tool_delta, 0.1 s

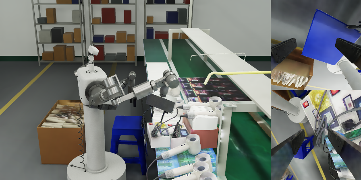R 129 763 1593, -15 95 26, 90 24 -35, 55. L -25 1141 2721, 1 100 2, 34 1 -94, 94. Base. Camera 947, 0 34 94, 100 0 0

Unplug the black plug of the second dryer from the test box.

R478518573503493499500 L500500500500500500500 B500500500
